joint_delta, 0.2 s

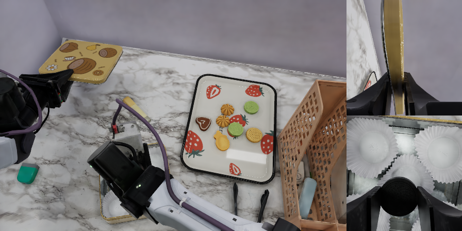R joints 63 124 96 -26 23 28, 282 144 72, 59 32 -75, 46 -89 -2, 45. L joints 15 94 45 38 15 -88, 471 358 190, 98 1 -20, 20 1 98, 12. Camera 49 -7 752, 53 10 -84, 19 -98 0

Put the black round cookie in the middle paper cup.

R493499499498495497489 L500500500500500500488
